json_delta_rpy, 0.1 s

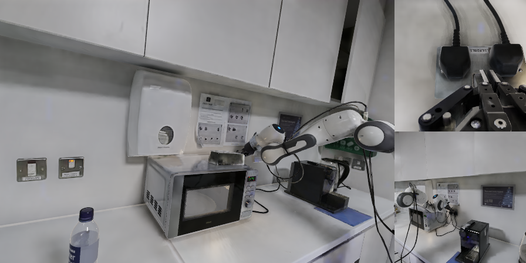R 801 118 230, 76 3 -65, -4 100 0, 7. Camera -103 966 483, 85 -51 -10, -50 -86 12

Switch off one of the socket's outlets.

{"arm": {"grip": 0.08}}
